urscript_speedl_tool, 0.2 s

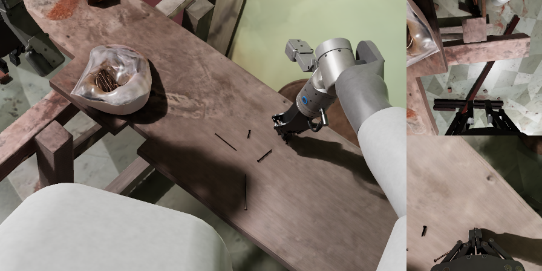R 322 870 522, -1 100 8, 99 0 16, 1. L -208 765 550, 1 100 0, -63 0 -78, 18. Camera 876, 15 86 49, 98 -17 0

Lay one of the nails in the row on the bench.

speedl(in_tool([0.003, 0.001, -0.054, 0.00, 0.00, 0.00]), a=5) # right
rq_move(254) # right
speedl(in_tool([0.000, 0.000, 0.000, 0.00, 0.00, 0.00]), a=5) # left
rq_move(190) # left
